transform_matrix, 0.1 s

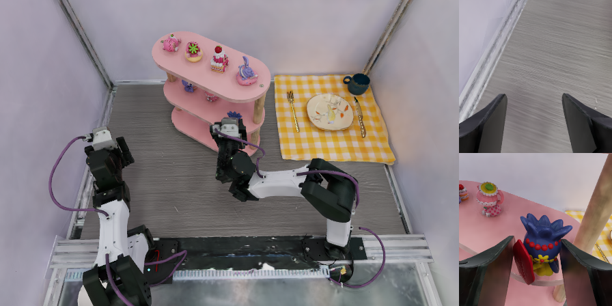R 334 19 266, 98 -9 18, -11 -99 8, 46. L 297 414 169, 91 32 -26, 33 -94 -1, 60. Camera -174 26 955, 50 0 -87, -1 -100 -1
right matrix: -0.169 -0.111 0.979 0.334 0.103 -0.990 -0.094 0.019 0.980 0.085 0.178 0.266; gripper: 0.046
left matrix: 0.253 0.330 0.909 0.297 0.073 -0.944 0.322 0.414 0.965 -0.015 -0.263 0.169; gripper: 0.060

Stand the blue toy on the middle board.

right matrix: -0.238 -0.095 0.967 0.345 0.059 -0.995 -0.083 0.022 0.969 0.037 0.242 0.269; gripper: 0.000
left matrix: 0.246 0.335 0.909 0.296 0.091 -0.942 0.323 0.414 0.965 0.003 -0.263 0.162
